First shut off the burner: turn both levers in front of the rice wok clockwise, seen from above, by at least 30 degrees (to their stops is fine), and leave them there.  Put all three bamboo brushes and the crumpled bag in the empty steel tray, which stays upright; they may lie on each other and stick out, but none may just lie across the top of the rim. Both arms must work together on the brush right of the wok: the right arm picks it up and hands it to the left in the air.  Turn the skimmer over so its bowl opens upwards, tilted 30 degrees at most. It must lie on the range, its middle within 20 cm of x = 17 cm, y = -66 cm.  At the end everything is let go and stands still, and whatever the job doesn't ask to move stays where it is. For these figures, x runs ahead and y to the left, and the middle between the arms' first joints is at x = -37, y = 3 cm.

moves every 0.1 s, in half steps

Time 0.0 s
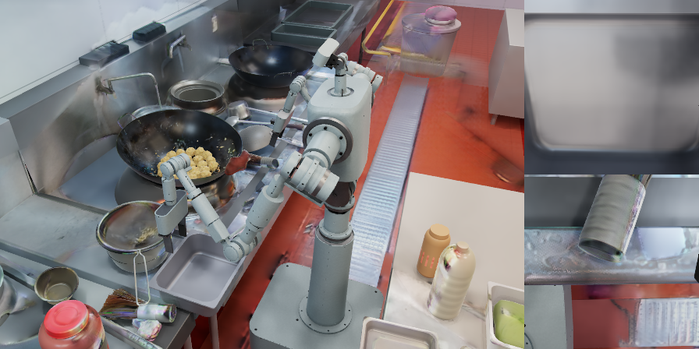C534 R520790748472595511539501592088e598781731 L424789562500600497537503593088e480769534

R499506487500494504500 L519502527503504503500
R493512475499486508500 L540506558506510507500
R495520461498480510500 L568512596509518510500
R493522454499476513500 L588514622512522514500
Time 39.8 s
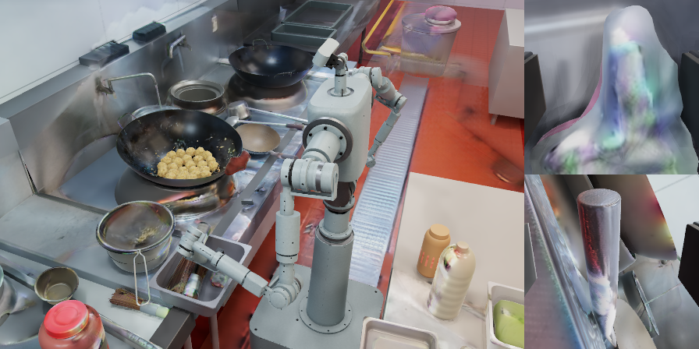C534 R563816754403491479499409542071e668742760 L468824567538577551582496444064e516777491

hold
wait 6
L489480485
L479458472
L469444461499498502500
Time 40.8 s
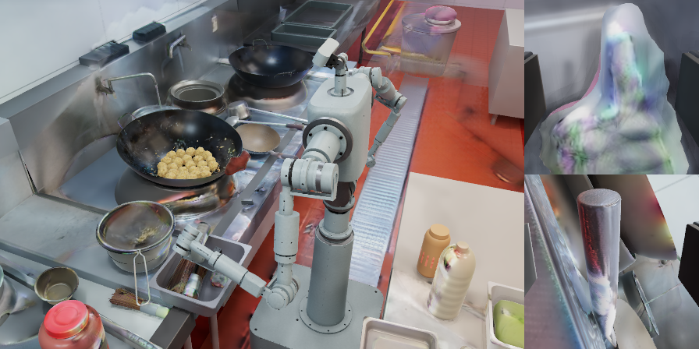C534 R563816754403491479499409542071e668742760 L466819563538577550583496444064e514776489

L466440457497496501500
L468448447497482501500
L470458437497468501500
L468456412494452498500
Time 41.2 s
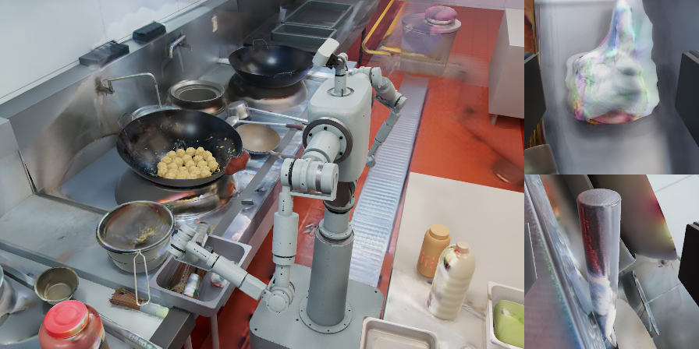C534 R563816754403491479499409542071e668742760 L459808551529578555591495460064e515773484

L458450393495440496500
L451456384497436497500e552502494
L448464380499434497500e543506505
L438478385504434500500
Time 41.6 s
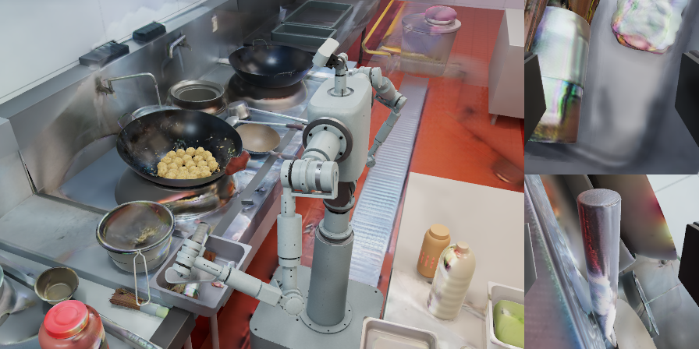C534 R563816754403491479499409542071e668742760 L448799526503579562600492506064e525773482

L432490384510434502500
L424512396516438509517
L419528409520444515517
L417554445524454525505e521534578
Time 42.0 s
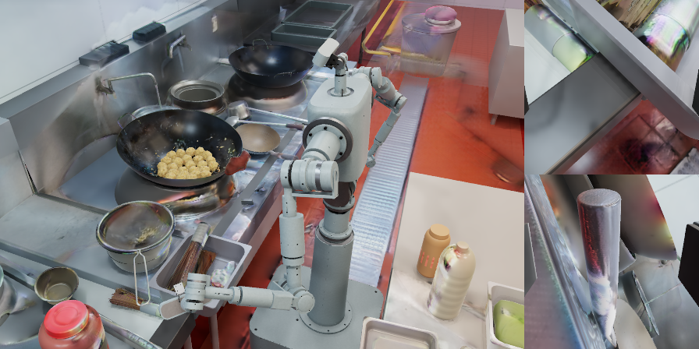C534 R563816754403491479499409542071e668742760 L431802506468569565588497547081e531777489

L416574473525462534500e516538600
L417584512523470534500
L413584537521478533500
L406570558517488522500
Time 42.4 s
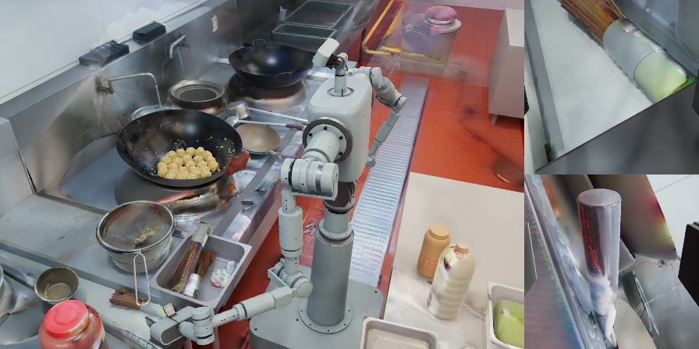C534 R563817754403491479499409542071e668742760 L412819508440548565577509564081e530782507

L402556567513494510500
L407534567508500497500
L415520562504502486500
L436506544501502487500
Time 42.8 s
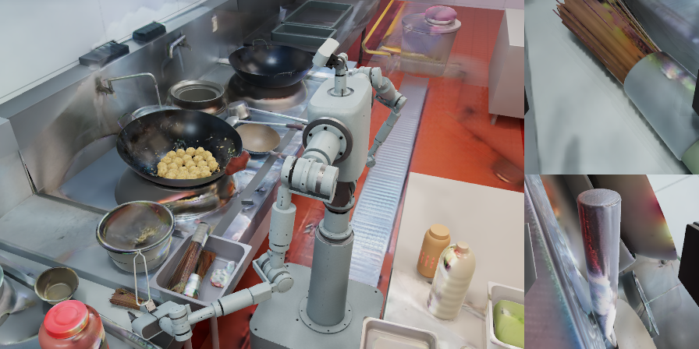C534 R563817754403491479499409542071e668742760 L394826521441546567576504565081e516782512

L456502531500504489500
L479500515500502494500
L493498506
hold
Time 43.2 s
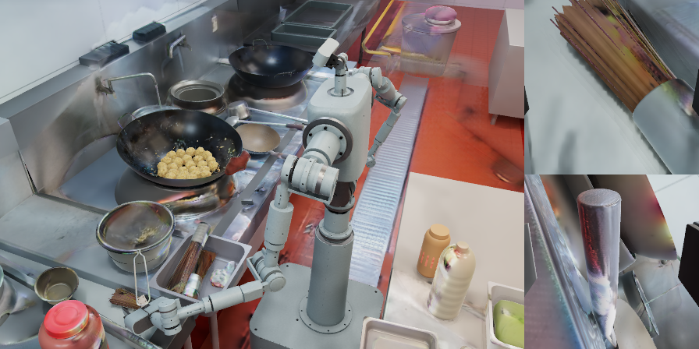C534 R563817754403491479499409542071e668742760 L389826524444548567577501564081e511781512

hold
hold
L490506513498500499500
L480512526497502497500
L476514536
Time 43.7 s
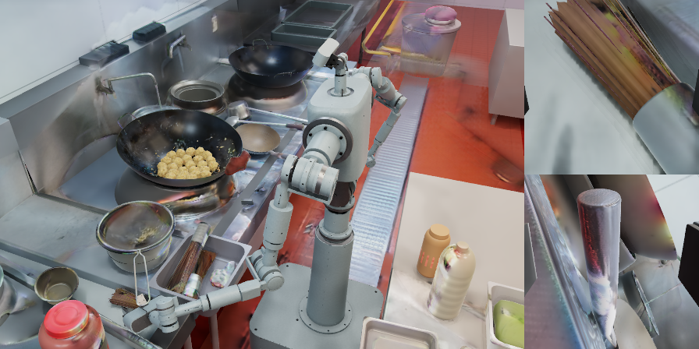C534 R563817754403491479499409542071e668742760 L387828527445550567577500564081e509780513

L474516537496502498500
L476520536497502497500
L480522533
L482518523501500498500
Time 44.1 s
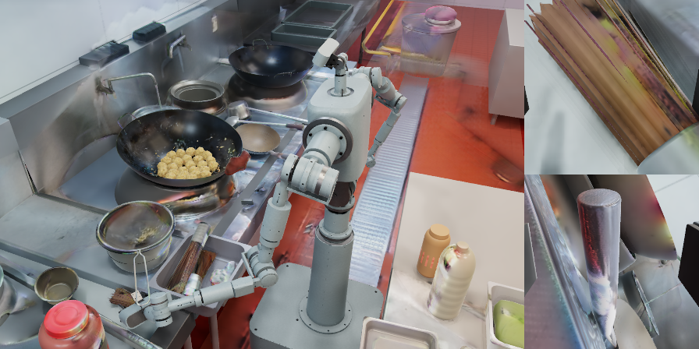C534 R563817754403491479499409542071e668742760 L382832534446551567577499563081e505780516

L484510517500498496500
L492506509499498497495
L498502504500500500495
L500502500500500500493
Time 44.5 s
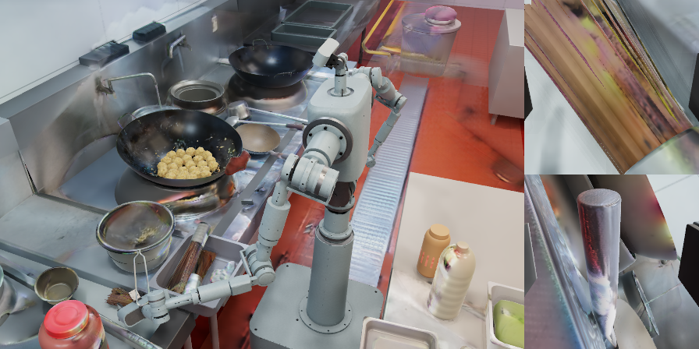C534 R563817754403491479499409542071e668742760 L380833535446552566577498564076e503779517

L500500500500500500493
L500500500500500500493
L500500500500500500493
L500500500500500500493
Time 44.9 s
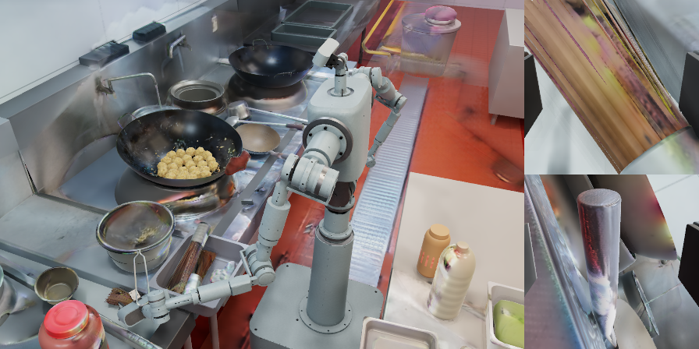C534 R563817754403491479499409542071e668742760 L380833536446552566577498564066e503779517

L500500500500500500493
L500500500500500500493
L500500500500500500493
L500500500500500500493
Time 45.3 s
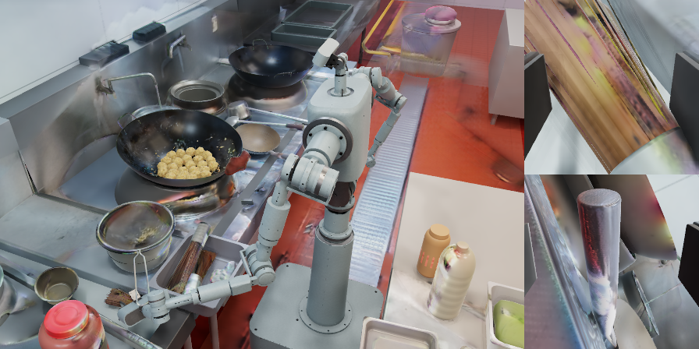C534 R563817754403491479499409542071e668742760 L380833536446552566577498564057e503779517

L500500500500500500493
L500500500500500500493
L500500500500500500493
L500500500500500500493
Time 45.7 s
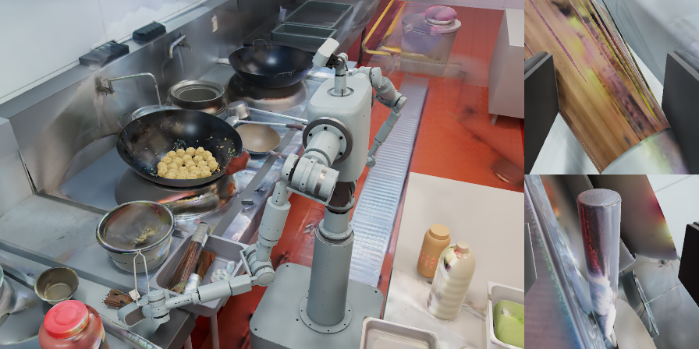C534 R563817754403491479499409542071e668742760 L380833536446552566577498564050e503779517

L500500500500500500493
L500500500500500500493
L500500500500500500495
L500500500500500500495
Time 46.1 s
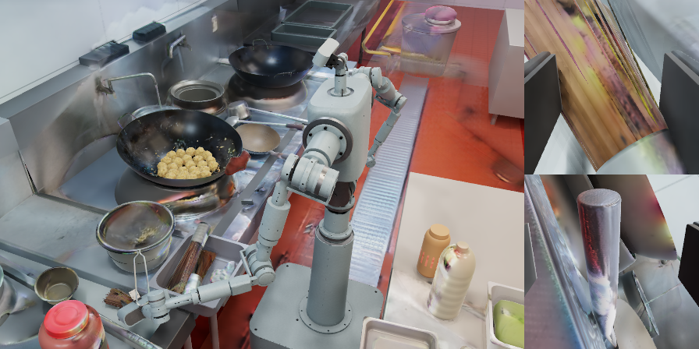C534 R563817754403491479499409542071e668742760 L380833536446552566577498564048e503779517

L500500500500500500506
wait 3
L500500489492506508500
L500498478484512513500
L501498477483512515500
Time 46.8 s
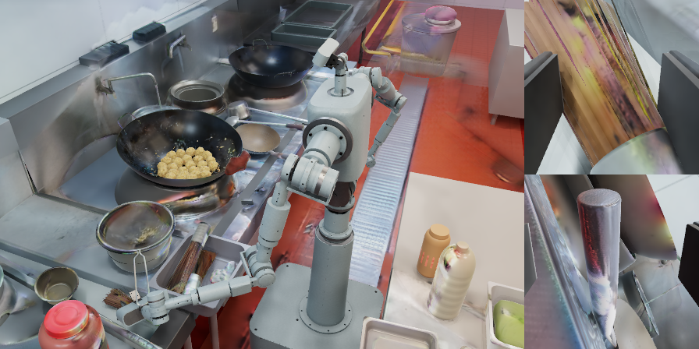C534 R563817754403491479499409542071e668742760 L380833533446553566580508559046e503779515

L501498477486510513500
L501500487492504508521
L502502496497500501521
L502500501500500500508
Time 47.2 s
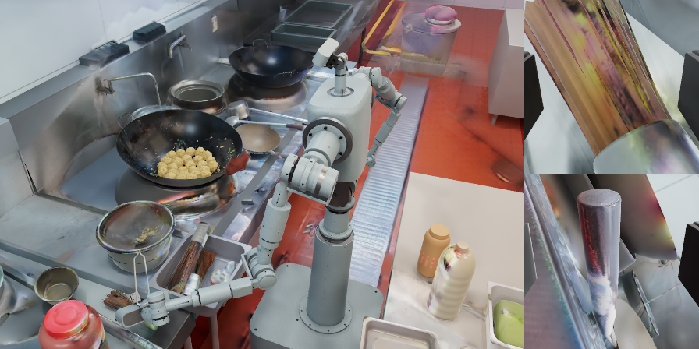C534 R563817754403491479499409542071e668742760 L380833530446554564581515556066e504779513

hold
hold
hold
L518502484495494491500
L533502468491488485500
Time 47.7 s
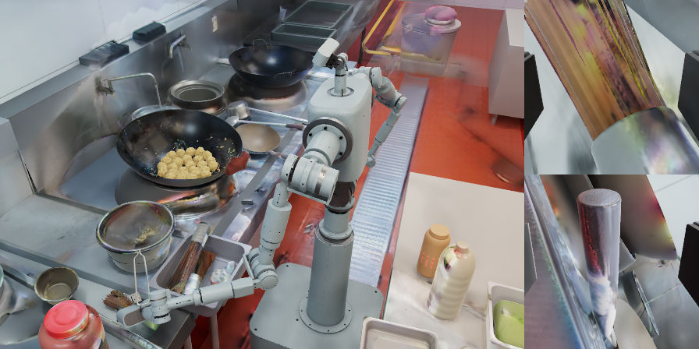C534 R563817754403491479499409542071e668742760 L383833528446558561580513559066e506780513

L548504459488486482500
L554504454488482477500
L557502452484480476500
L557500452482482477500
